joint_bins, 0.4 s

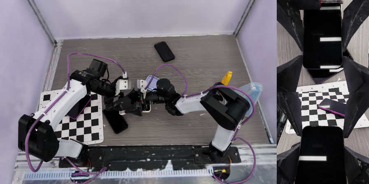R joints 46 100 40 51 -43 -6, 215 87 126, 0 99 -11, 100 0 0, 75. L joints -24 76 61 -53 41 58, 217 110 152, -2 -72 -69, -100 2 1, 71. Camera -202 12 948, 50 3 -86, -2 -100 -4

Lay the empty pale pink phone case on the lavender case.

129 127 127 128 129 128 184 127 127 128 129 128 127 170
